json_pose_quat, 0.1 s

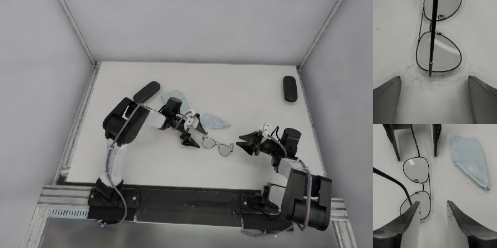R 237 -203 102, 46 87 -15, 88 -47 -1, 29. L 280 -40 18, -33 -91 -26, -94 34 0, 74. Camera -182 -12 960, 49 4 -87, 5 -100 -2
{"right": {"position": [0.237, -0.203, 0.102], "rotation": [0.340, -0.651, -0.386, -0.558], "gripper": 0.029}, "left": {"position": [0.280, -0.040, 0.018], "rotation": [0.498, 0.457, -0.650, 0.348], "gripper": 0.074}}

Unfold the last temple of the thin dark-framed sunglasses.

{"right": {"gripper": 0.030}, "left": {"position": [0.280, -0.027, 0.037], "rotation": [0.505, 0.454, -0.647, 0.346]}}
